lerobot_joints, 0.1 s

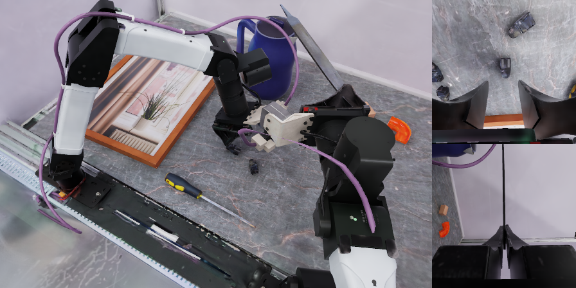R joints 24 32 34 -2 -5 -89, 266 -206 329, 87 49 1, 0 -1 100, 4. L joints -43 117 91 -51 13 44, 294 6 56, -1 -33 -94, -100 -1 1, 48. Camera -205 -227 716, 54 31 -78, 50 -87 0
{"right_j1.pos": 23.8, "right_j2.pos": 32.0, "right_j3.pos": 34.4, "right_j4.pos": -2.2, "right_j5.pos": -5.0, "right_j6.pos": -89.4, "right_grip.pos": 4, "left_j1.pos": -43.3, "left_j2.pos": 116.9, "left_j3.pos": 91.1, "left_j4.pos": -51.1, "left_j5.pos": 13.5, "left_j6.pos": 44.3, "left_grip.pos": 57}

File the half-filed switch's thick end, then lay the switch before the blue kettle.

{"right_j1.pos": 23.8, "right_j2.pos": 32.0, "right_j3.pos": 34.4, "right_j4.pos": -2.2, "right_j5.pos": -5.0, "right_j6.pos": -89.4, "right_grip.pos": 0, "left_j1.pos": -43.3, "left_j2.pos": 117.2, "left_j3.pos": 91.0, "left_j4.pos": -50.6, "left_j5.pos": 13.6, "left_j6.pos": 44.4, "left_grip.pos": 57}
